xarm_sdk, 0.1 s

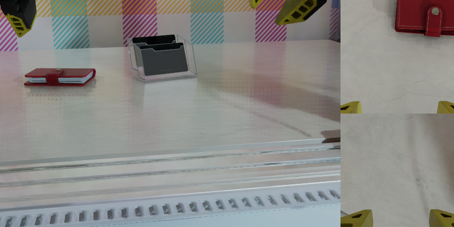R 209 -166 130, 18 53 -83, 5 -85 -53, 39. L 289 201 106, 52 -7 -85, -19 -98 -3, 53. Camera -390 60 180, 94 -14 -30, -15 -99 -1
right.set_servo_cartesian([208.6, -165.9, 130.5, -147.3, -10.1, -3.0])
right.set_gripper_position(358)
left.set_servo_cartesian([289.3, 200.9, 105.7, -177.8, -31.9, -12.0])
left.set_gripper_position(488)

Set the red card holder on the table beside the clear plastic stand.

right.set_servo_cartesian([208.4, -165.9, 130.2, -147.4, -10.1, -2.9])
right.set_gripper_position(367)
left.set_servo_cartesian([275.5, 207.4, 115.7, -179.3, -31.6, -12.8])
left.set_gripper_position(499)
